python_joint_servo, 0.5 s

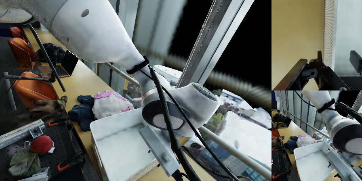R joints -20 38 -12 -92 13 126 -35, 594 -338 136, 0 7 -100, 5 100 7, 54. Camera 310 -425 578, 60 62 -51, 78 -59 21
arm.servo_j([-0.355, 0.663, -0.214, -1.598, 0.221, 2.204, -0.616])
arm.gripper.move(0.054)

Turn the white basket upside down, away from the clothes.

arm.servo_j([-0.359, 0.693, -0.209, -1.614, 0.232, 2.258, -0.619])
